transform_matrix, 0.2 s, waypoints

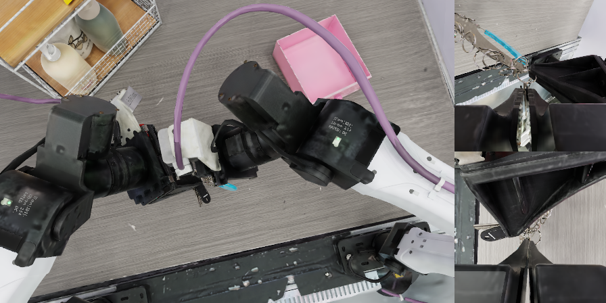R 217 23 231, -3 77 -64, 100 2 -2, 2. L 207 53 241, 14 -63 -76, 18 -74 65, 5. Camera 141 5 764, 18 -4 -98, -22 -98 0
right matrix: 0.005 0.999 -0.031 0.217 0.639 0.021 0.769 0.023 0.769 -0.024 -0.639 0.231; gripper: 0.002
left matrix: 0.975 0.176 0.136 0.207 0.223 -0.744 -0.631 0.053 -0.010 0.645 -0.764 0.241; gripper: 0.005

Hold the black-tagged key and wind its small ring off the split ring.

right matrix: 0.005 1.000 -0.030 0.218 0.635 0.020 0.772 0.023 0.773 -0.023 -0.634 0.231; gripper: 0.012
left matrix: 0.975 0.175 0.140 0.208 0.224 -0.743 -0.630 0.053 -0.006 0.645 -0.764 0.242; gripper: 0.000
